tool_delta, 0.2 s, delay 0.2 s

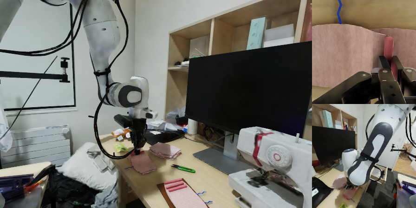R -78 332 674, -2 100 -1, -55 0 83, 8. Camera 374, 1 15 99, 100 -3 0

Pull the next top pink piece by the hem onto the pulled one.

R497536505500498499492
